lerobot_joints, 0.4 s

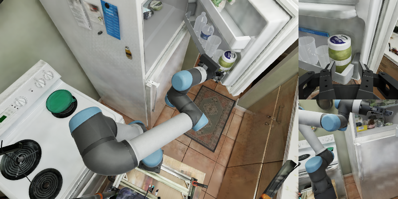R joints -225 -112 129 -174 -89 -1, 442 -241 443, 67 -64 -38, -68 -73 1, 46. Camera -115 -13 1074, 44 10 -89, 22 -98 0
{"j1.pos": -224.6, "j2.pos": -111.8, "j3.pos": 128.5, "j4.pos": -174.3, "j5.pos": -88.9, "j6.pos": -1.1, "grip.pos": 54}

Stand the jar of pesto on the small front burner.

{"j1.pos": -216.7, "j2.pos": -107.8, "j3.pos": 125.7, "j4.pos": -176.8, "j5.pos": -100.3, "j6.pos": 3.7, "grip.pos": 54}
